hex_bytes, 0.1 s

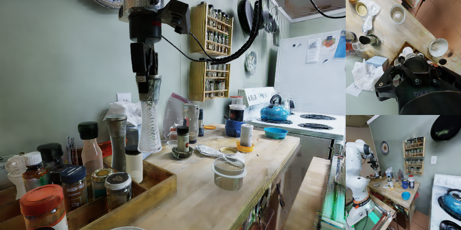R -62 19 436, 0 100 0, -13 0 -99, 63. Camera 301, 0 19 98, 100 0 0

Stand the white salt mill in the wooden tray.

7F37F7884800800800BF7
